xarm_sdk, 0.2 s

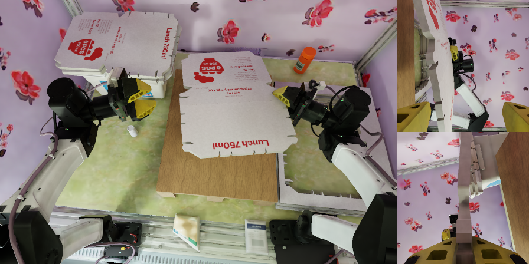R 356 -206 252, 56 83 -6, -16 4 -99, 8. L 321 136 313, 25 -97 0, 2 1 100, 59. Camera -6 10 803, 41 1 -91, -1 -100 -2
right.set_servo_cartesian([356.4, -206.0, 252.4, -93.2, 9.2, -34.4])
right.set_gripper_position(75)
left.set_servo_cartesian([320.9, 136.2, 312.7, 90.0, 1.3, 14.7])
left.set_gripper_position(543)

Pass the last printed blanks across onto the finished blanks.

right.set_servo_cartesian([373.0, -192.4, 302.5, -90.0, 1.9, -29.6])
right.set_gripper_position(0)
left.set_servo_cartesian([320.4, 136.4, 312.3, 90.0, 1.0, 14.6])
left.set_gripper_position(548)
